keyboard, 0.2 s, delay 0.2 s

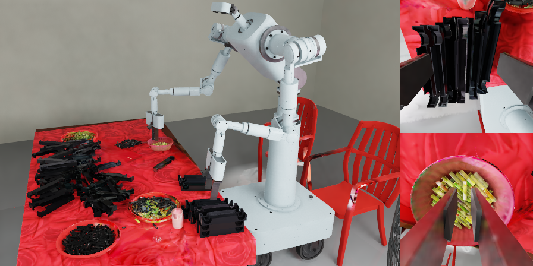R -297 885 2321, -1 100 0, -67 0 74, 17. L 48 804 1453, -14 99 -3, -22 0 98, 88. Camera 964, 0 34 94, 100 0 0

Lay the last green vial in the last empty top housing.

R> d1 f6 w1 z5 L> x1
